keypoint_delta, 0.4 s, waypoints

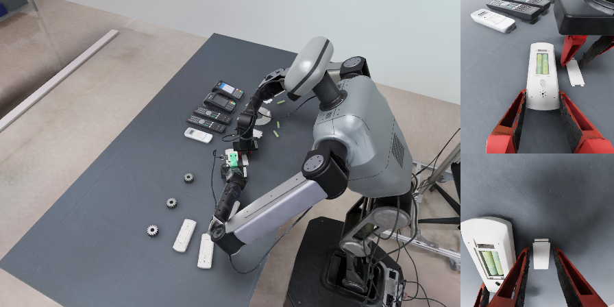R 70 1154 952, 0 100 0, 99 0 13, 32. L 13 1153 881, -7 64 77, 100 0 8, 49. Camera 1167, 0 76 64, 100 0 0

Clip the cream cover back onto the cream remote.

R500484501514501503489501499 L500501498456501496542501503
